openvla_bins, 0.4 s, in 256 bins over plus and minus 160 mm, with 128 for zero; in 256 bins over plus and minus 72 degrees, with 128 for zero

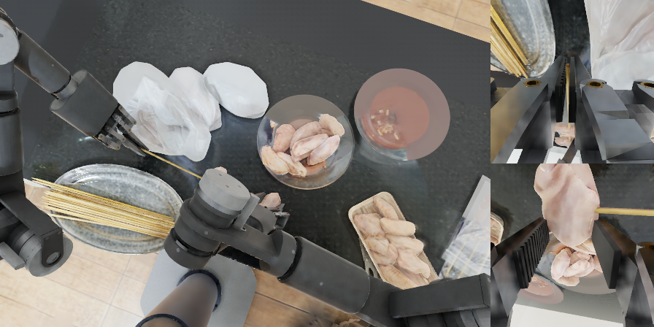R 52 82 708, 35 -4 94, -84 -45 29, 38. L -227 -32 739, 40 49 77, 43 -85 32, 3. Camera 832, 0 -17 -99

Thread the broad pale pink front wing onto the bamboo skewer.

100 114 131 128 128 128 119 127 129 128 128 128 128 0
